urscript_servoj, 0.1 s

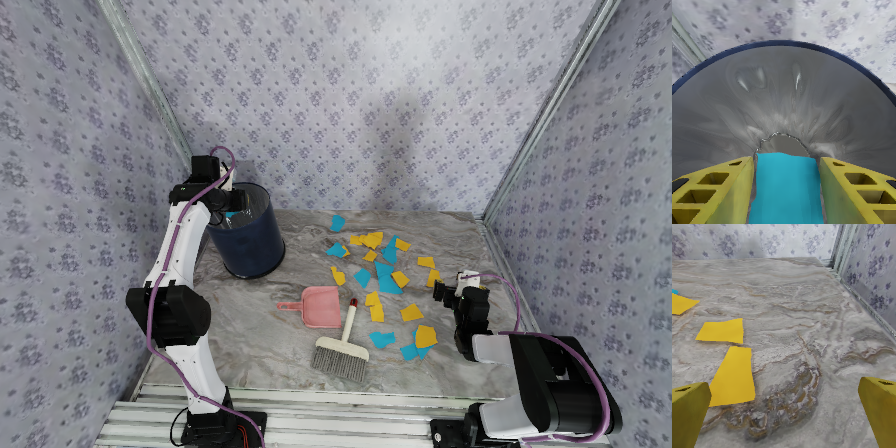R joints 0 89 20 46 12 0, 375 -345 76, 90 -22 -38, -20 -98 7, 93. L joints 5 114 123 -54 1 0, 528 356 282, 70 6 -71, 10 -100 1, 40. Camera -65 9 831, 68 4 -73, 4 -100 -2
servoj([-0.0078, 1.5447, 0.3431, 0.7985, 0.2057, 0.0057]) # right
rq_move(0) # right
servoj([0.0790, 1.9906, 2.1526, -0.9472, 0.0213, -0.0067]) # left
rq_move(146) # left

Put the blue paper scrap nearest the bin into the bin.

servoj([0.0788, 1.9901, 2.1463, -0.8631, -0.0033, -0.0199]) # left
rq_move(148) # left
